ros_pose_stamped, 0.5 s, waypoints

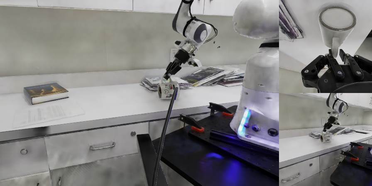R 514 -132 127, 31 53 -79, -86 51 0, 30. Camera -166 613 334, 74 -60 -29, -63 -78 0
pose: {position: {x: 0.5137, y: -0.1318, z: 0.1274}, orientation: {x: -0.470, y: 0.821, z: 0.160, w: 0.280}}
gripper: {position: 0.0297}

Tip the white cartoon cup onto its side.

pose: {position: {x: 0.5092, y: -0.1279, z: 0.1221}, orientation: {x: -0.473, y: 0.819, z: 0.163, w: 0.281}}
gripper: {position: 0.0298}
